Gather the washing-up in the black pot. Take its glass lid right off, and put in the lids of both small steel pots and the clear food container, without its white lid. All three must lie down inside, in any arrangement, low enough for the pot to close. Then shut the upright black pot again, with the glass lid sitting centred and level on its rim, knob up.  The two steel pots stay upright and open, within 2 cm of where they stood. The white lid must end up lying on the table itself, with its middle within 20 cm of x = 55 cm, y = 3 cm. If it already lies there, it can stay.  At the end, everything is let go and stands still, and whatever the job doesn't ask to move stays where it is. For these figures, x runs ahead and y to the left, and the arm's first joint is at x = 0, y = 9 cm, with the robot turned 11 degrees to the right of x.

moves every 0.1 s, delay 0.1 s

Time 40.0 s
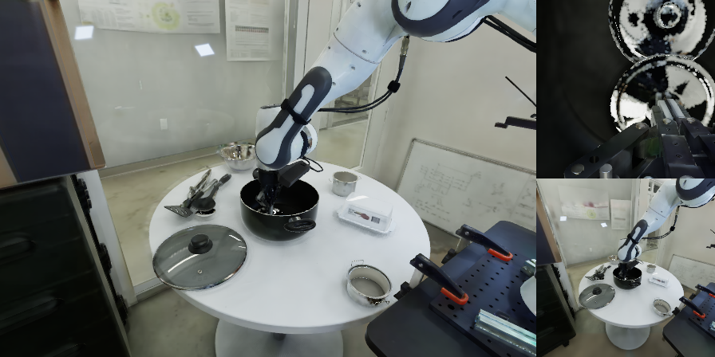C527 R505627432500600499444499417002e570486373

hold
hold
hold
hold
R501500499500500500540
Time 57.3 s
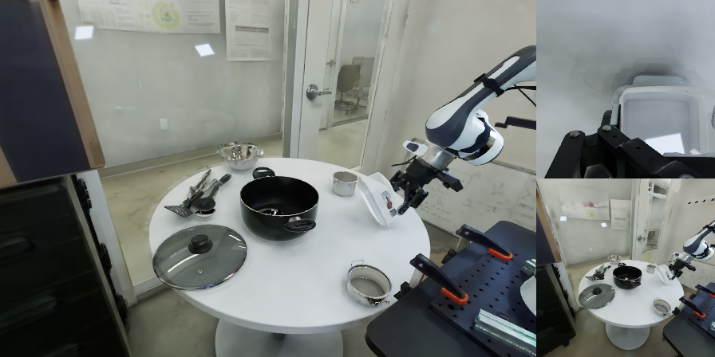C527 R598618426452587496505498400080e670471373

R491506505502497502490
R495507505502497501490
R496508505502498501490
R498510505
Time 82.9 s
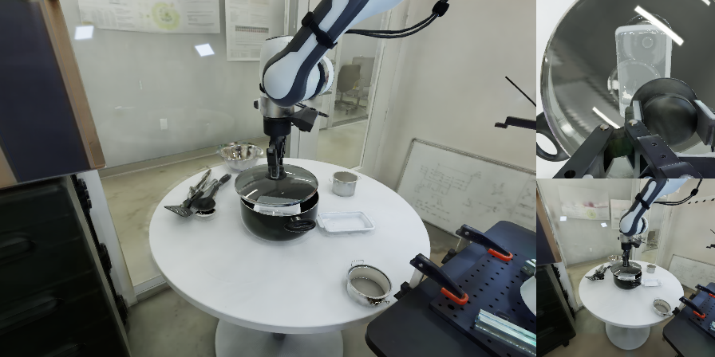C527 R512587425503600502471503404047e582456358

R502511504498497503490
R493507500498498503490
R489504500498498503490
R488502502499498504490
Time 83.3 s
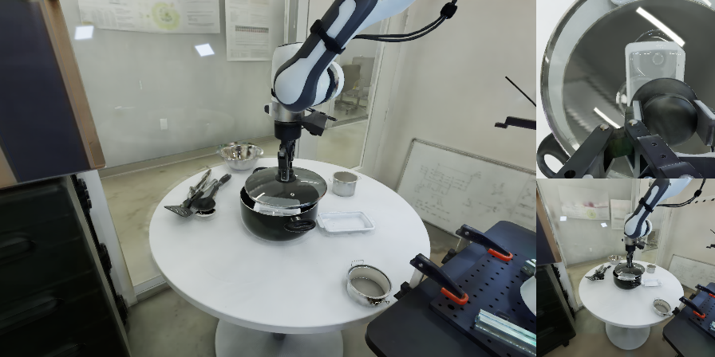C527 R517590427503600501471502404047e584455359

R487501502499498504490
R488501502499498503490
R488501502498498503490
R489501502498498502490
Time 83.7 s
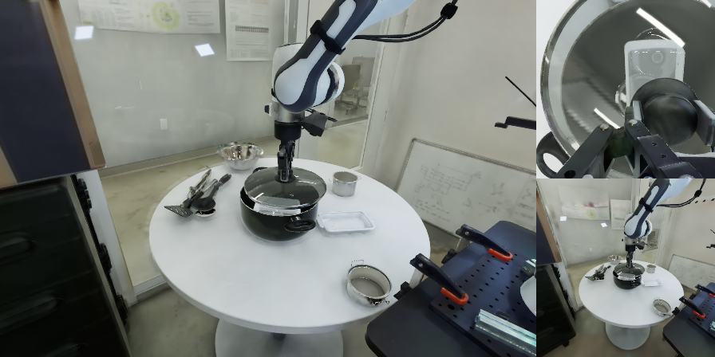C527 R516590426501600501471502404047e584455359

R491501503
R493502504
R496502504
R499502503
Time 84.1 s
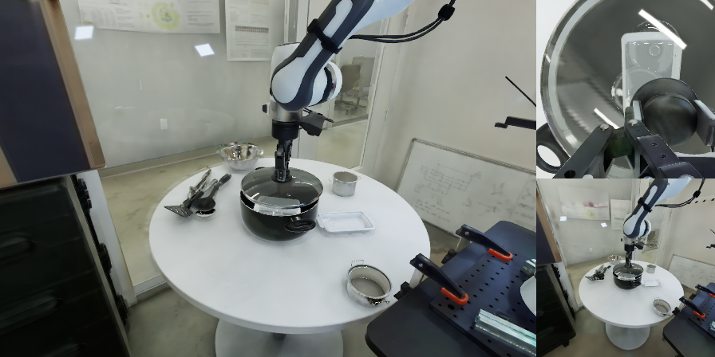C527 R514590426499600500473500404047e583456360

hold
hold
R502499499
R502498498
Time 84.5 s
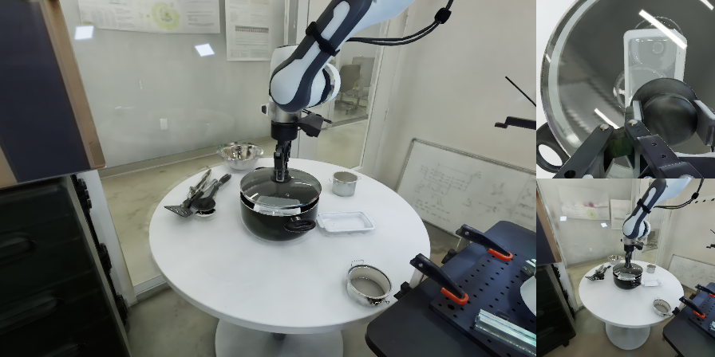C527 R513591428499600500473500404047e583457361

R502498497
R501498498
R501498498
R501498499
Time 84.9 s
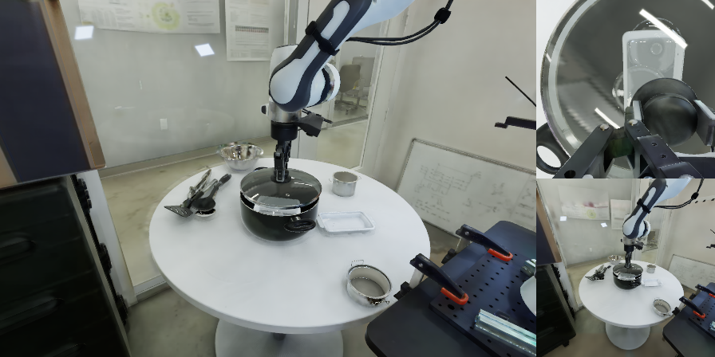C527 R514591427500600500473500404047e583457361

R501498499
R501502499
R500505500
R499507500
R499509500
R499511500
R499513500
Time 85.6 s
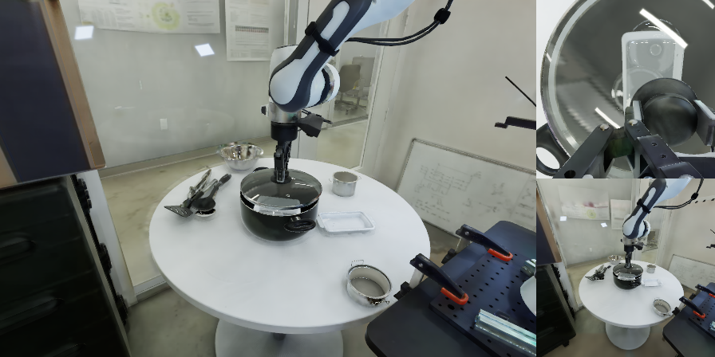C527 R514592427500600499473499404047e583457361

R498511501
R497509502
R496506503
R496505503
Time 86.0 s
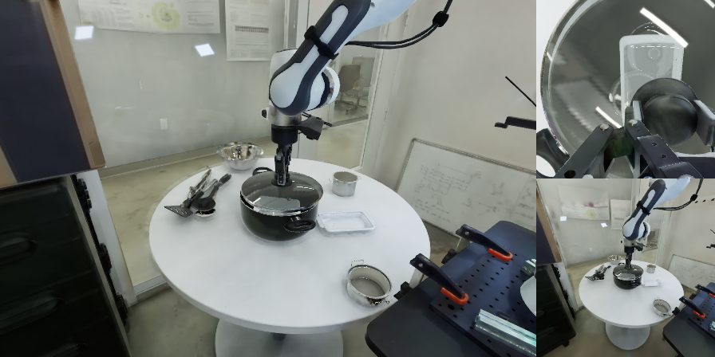C527 R514594426501600498473499404047e582458361

R496505503
R496505503
R497504503
R498503502
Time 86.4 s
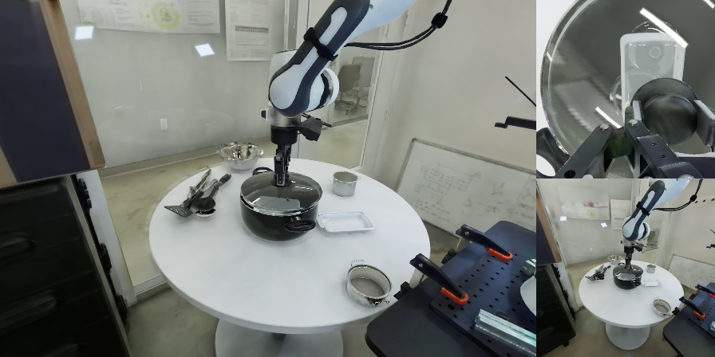C527 R514594427500600499473499404047e582459362

hold
hold
hold
hold
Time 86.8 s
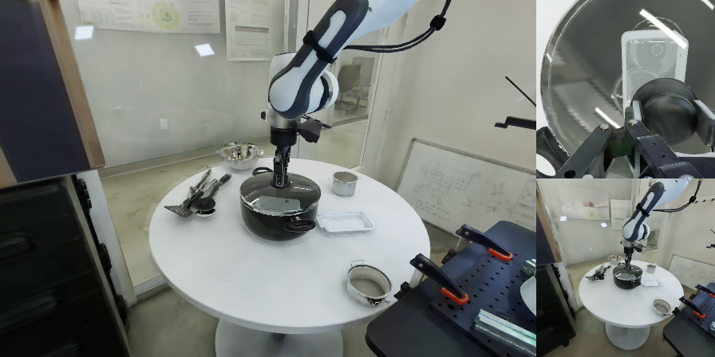C527 R513595427500600499473499404047e581459362

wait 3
R501500499
R501502499
R501504499
R501506500
R501508500
R501509500
R501509500
R501507500
R501504501
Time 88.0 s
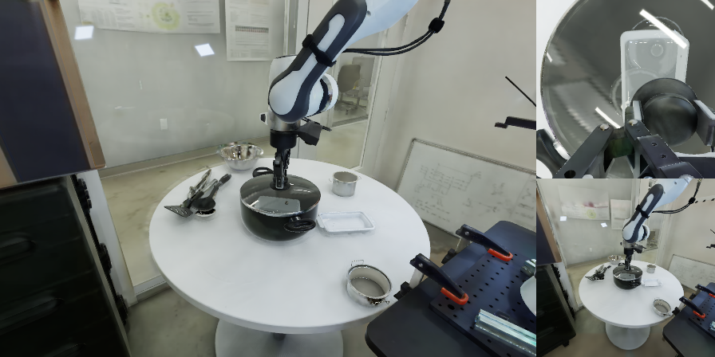C527 R513597427500600499473499404047e581460362

R501502501
hold
hold
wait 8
R500501500501500500540
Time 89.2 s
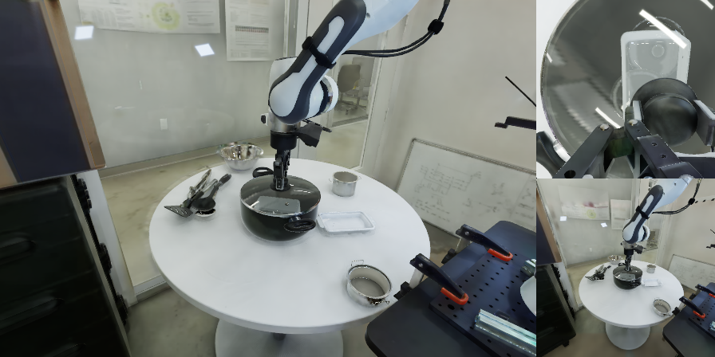C527 R513598427500600500472500404047e581461363

R500501500501500500540
R500501499500500500540
R501501498500500500534
R503502497499500500525
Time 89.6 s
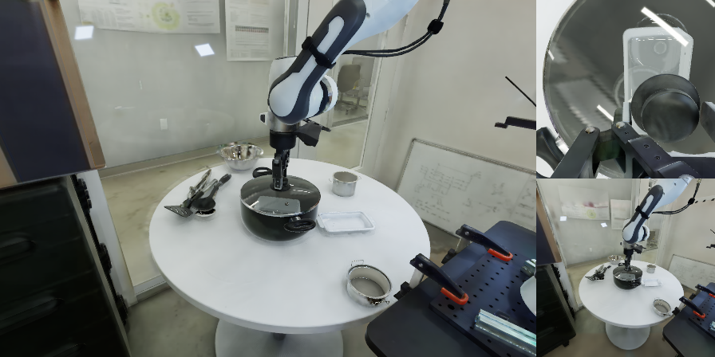C527 R513597428499600501473501404068e580461362

R503502497499500500516
R503502497499500500507
R503502497
R503502497
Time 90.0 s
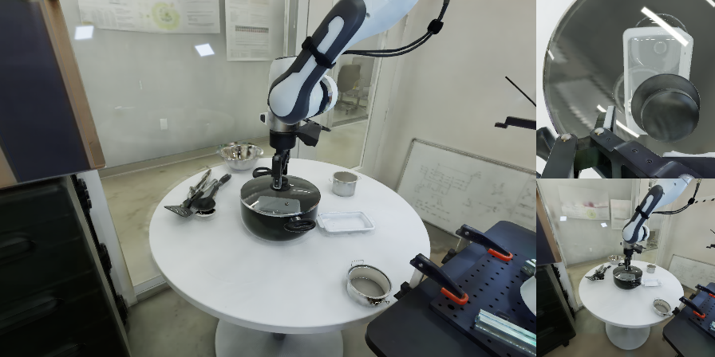C527 R513597428499600501473500404088e580461362

R502502498
R502501498
hold
hold
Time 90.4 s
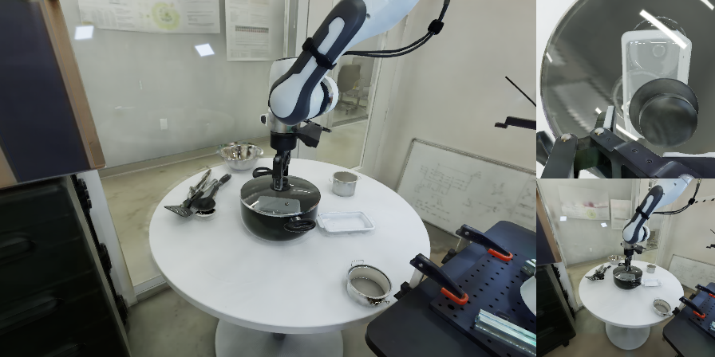C527 R513598427500600500472500404088e580461362

hold
R499492500
R498485500
R498468499
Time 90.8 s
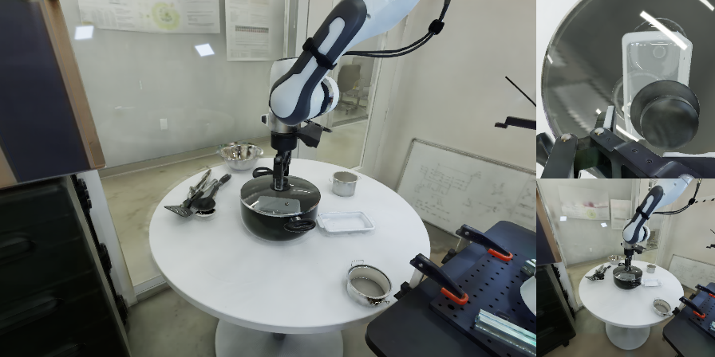C527 R514598427500600500472500404088e581460362

R499454498
R501442496
R503436494
R505442492
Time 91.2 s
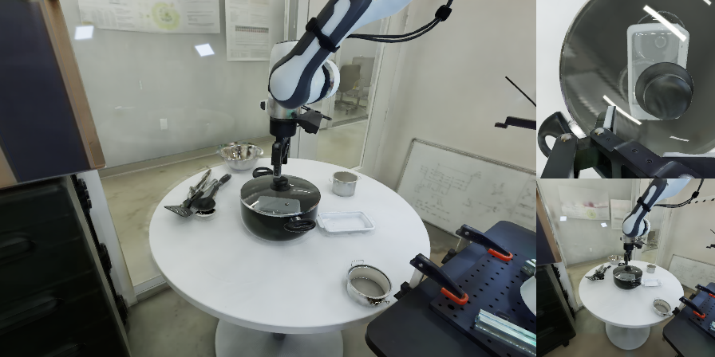C527 R512587429498600502472501404088e584456359

R505450491
R505469491
R505485492
R504496492
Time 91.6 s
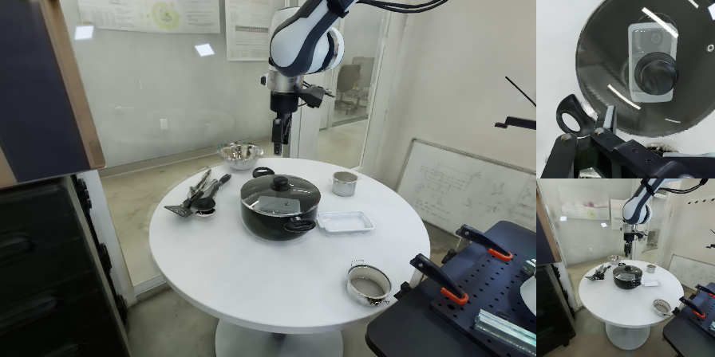C527 R512572429498600502472502404088e588450355

R503501493498499498500
R502500494
R501499495
R501498497
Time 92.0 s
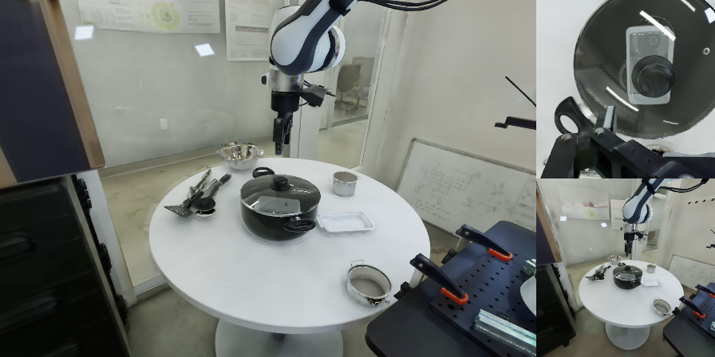C527 R513572428499600501472501404088e589449354

R501498498
R500497500
R500497501
R500498501
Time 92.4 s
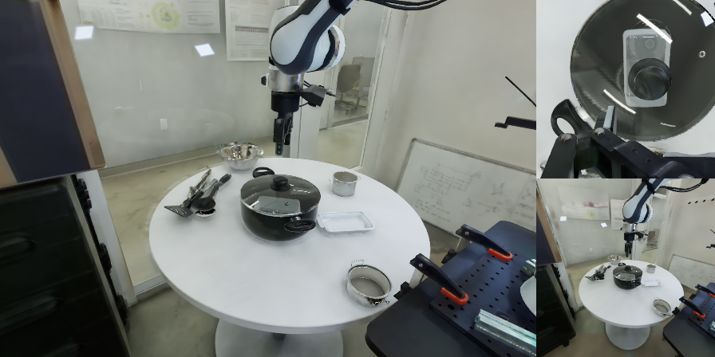C527 R513572427500600500473500404088e589449354

R500499502
hold
hold
hold
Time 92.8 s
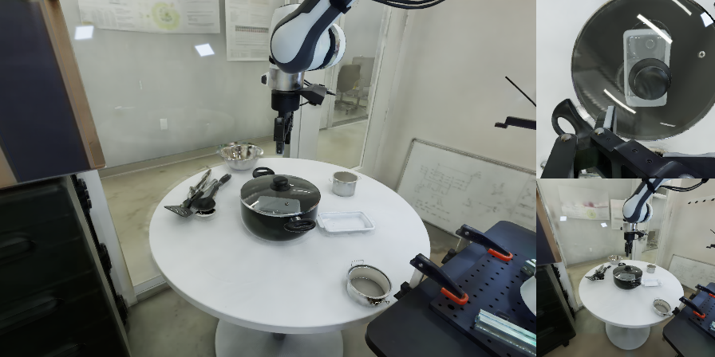C527 R514572427500600500473500404088e589449354

hold
hold
hold
hold
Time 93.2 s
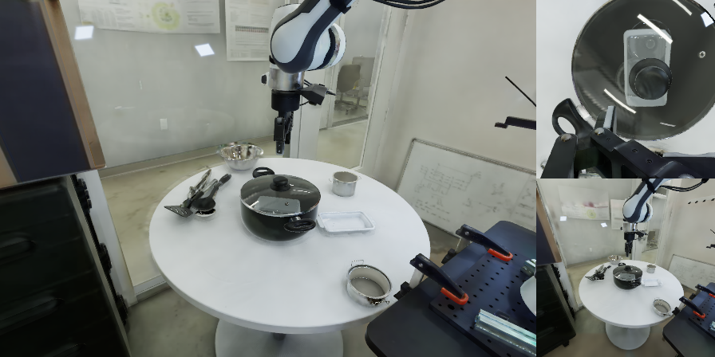C527 R514571427500600500473500404088e589449354

hold
hold
hold
hold
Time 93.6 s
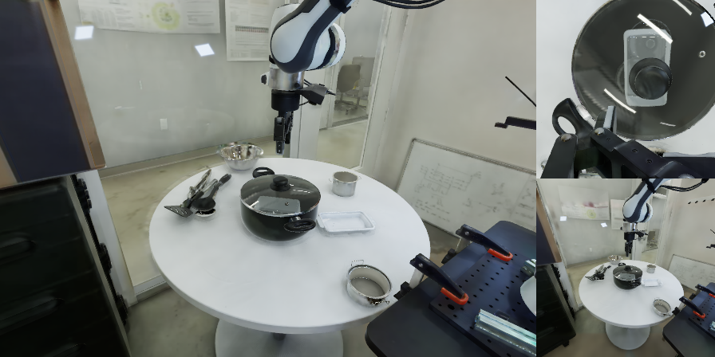C527 R514571427500600500473500404088e589449354

hold
hold
hold
hold
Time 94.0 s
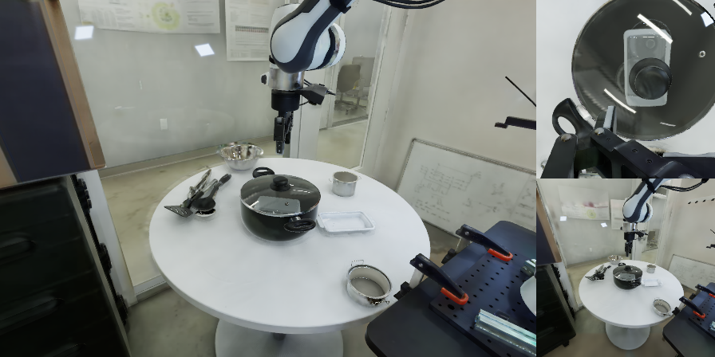C527 R514571427500600500473500404088e589449354

done
